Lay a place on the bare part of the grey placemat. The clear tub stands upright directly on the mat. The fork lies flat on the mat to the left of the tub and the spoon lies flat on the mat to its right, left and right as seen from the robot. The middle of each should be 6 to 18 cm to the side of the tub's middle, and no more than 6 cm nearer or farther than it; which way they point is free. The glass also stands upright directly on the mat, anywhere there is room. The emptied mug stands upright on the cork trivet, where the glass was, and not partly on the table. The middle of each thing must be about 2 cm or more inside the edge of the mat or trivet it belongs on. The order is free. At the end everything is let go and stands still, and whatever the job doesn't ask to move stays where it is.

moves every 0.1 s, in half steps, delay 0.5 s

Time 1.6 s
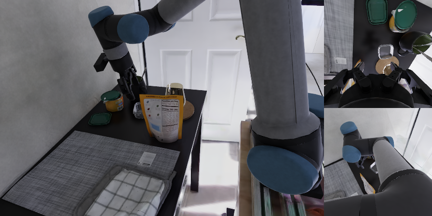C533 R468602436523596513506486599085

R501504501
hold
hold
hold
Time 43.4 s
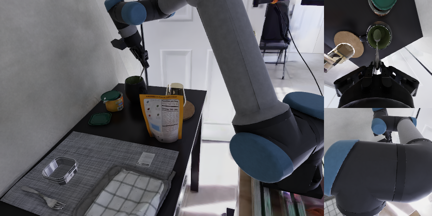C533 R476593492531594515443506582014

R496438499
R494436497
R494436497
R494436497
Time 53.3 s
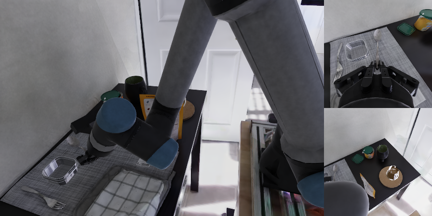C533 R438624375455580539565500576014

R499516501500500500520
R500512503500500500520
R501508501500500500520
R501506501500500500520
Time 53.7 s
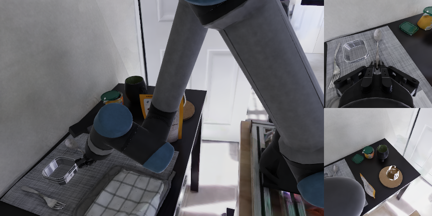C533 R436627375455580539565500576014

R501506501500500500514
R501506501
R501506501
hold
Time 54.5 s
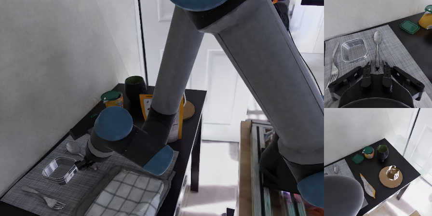C533 R436628376454580539565500576033

R505488494500500500505
R510478490500500500505
R515470487500500500505
R519462482500500500505
R521458481
R522456479
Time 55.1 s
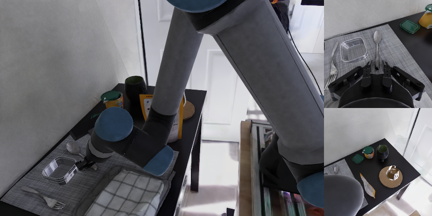C533 R436629376455580539565500576033

R522454479
R518460481
R514468485
R508478491
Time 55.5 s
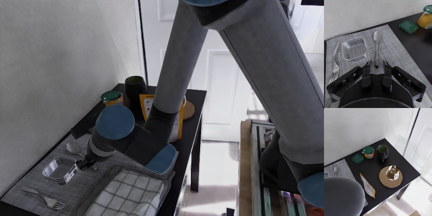C533 R438626374455580539565500576039

R503486494
R501490496
R500492497
R500494497
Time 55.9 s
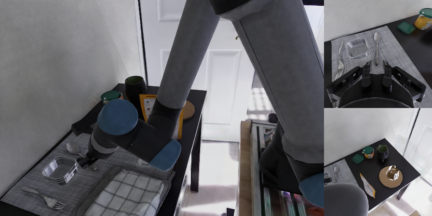C533 R441621372455580539565500576039

R500494500
R500496500
hold
hold
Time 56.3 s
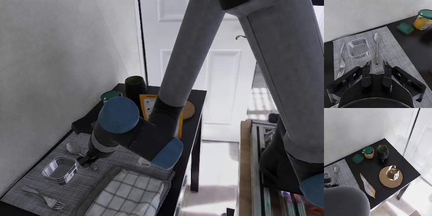C533 R441620371455580539565500576039

hold
R500500506
R501500523500500494500
R502498548498502490500
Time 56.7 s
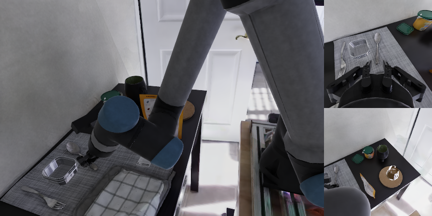C533 R441620371455580539565500576039

R504494581497502483500
R510488616494504478500
R518482648491504472500
R532476674486506468500
R549466696482506467500
R570458710478506465500
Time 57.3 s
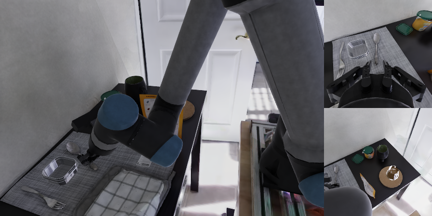C533 R442619375457581539566498575038

R593446718472508466500
R614436718469508469500
R636426712464508472500
R610440657471506481500
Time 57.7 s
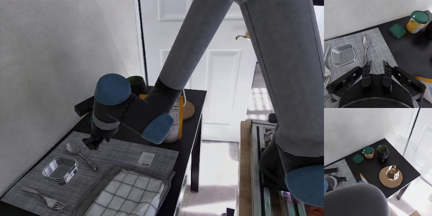C533 R444618393468587537567493574038

R624432646468506484500
R635424634467508488500
R650414629464508491500
R664404620462510494500
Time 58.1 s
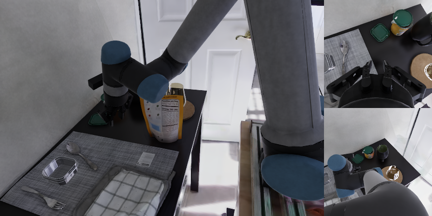C533 R458610421484595525568492573038

R666402603463510498500
R659402585465510503500
R647408566468510505500
R626418549473508508500
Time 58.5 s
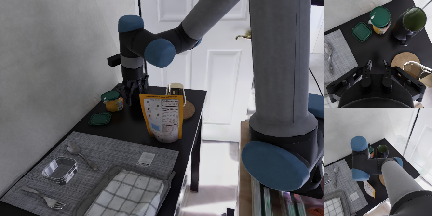C533 R471603436490599514570497572038

R602430535479508508500
R573448524486506506500
R546466515490504505500
R526480510
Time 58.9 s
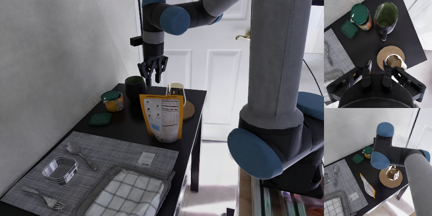C533 R491592448492600499573507568038

R513488507
R506492505
R503496506
R502496504
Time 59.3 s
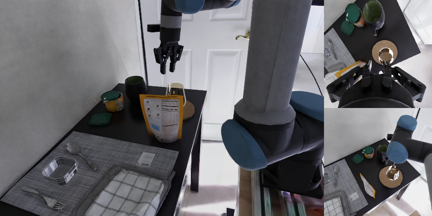C533 R502584452489599491574514565038

hold
hold
hold
hold
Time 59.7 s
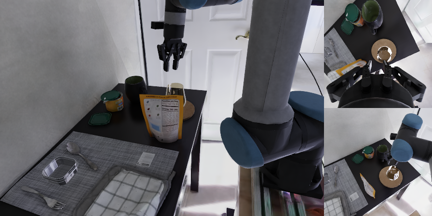C533 R504583452488599489575516565038

hold
R497514497
R497526497
R496538496
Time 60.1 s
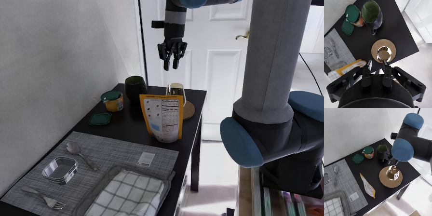C533 R504583453488599489575516565038

R496546493
R496552493
R495554490
R497546492
R497546492
R497548492
R497552492
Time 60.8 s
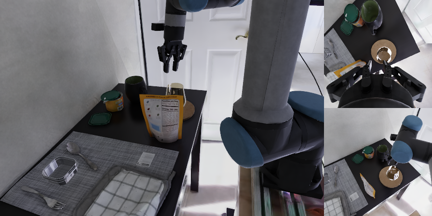C533 R504586453488599490574516565038

R495554490
R495556490
R495556490
R497546492
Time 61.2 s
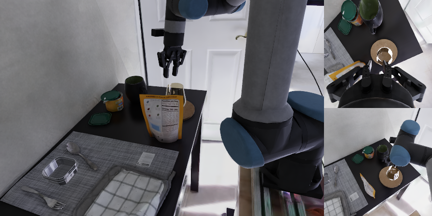C533 R503591452488599490574516565038

R495546490
R495548490
R495550490
R495552490
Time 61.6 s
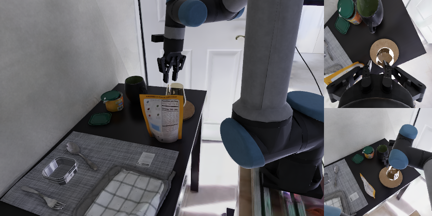C533 R503597452488599490574516565038

R495550490
R494546492
R496540493
R496534493
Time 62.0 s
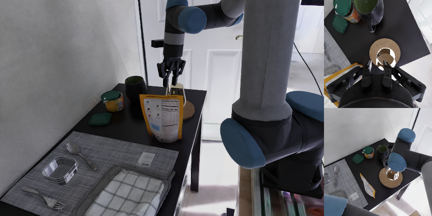C533 R502601451488599490574516565038

R498528493
R498522493499500499462
R498516493499500499462
R500512494499500499462
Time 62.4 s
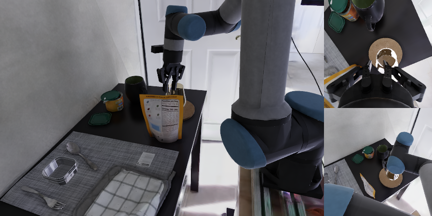C533 R502606451488599490574516565038

R500510494
R500508494499500499475
R501508496499500499490
R501508496499500499492
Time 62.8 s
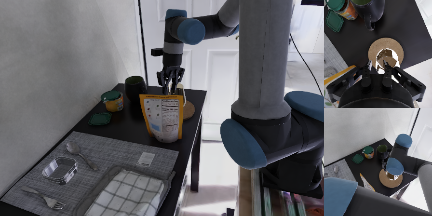C533 R501609450488599490575516565038

R501506496499500499492
R501506496499500499492
R501506496
R501506496
